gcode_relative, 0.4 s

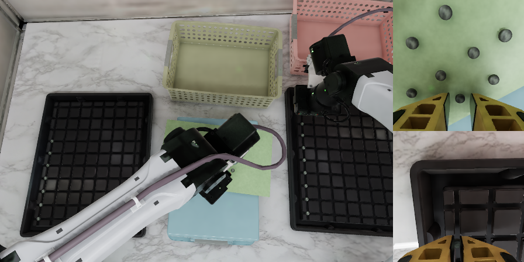R 419 -244 39, 20 -1 -98, -8 -100 0, 7. L 238 15 101, 7 -8 -99, -73 -69 1, 18. Camera 145 32 694, 32 0 -95, -3 -100 -1

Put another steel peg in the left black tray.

T1 G91 G1 X0.3 Y-0.1 Z-0.2 A0.1 B0.0 C0.0 S2.6
T2 G91 G1 X0.0 Y0.0 Z0.0 A0.0 B0.0 C0.0 S18.1
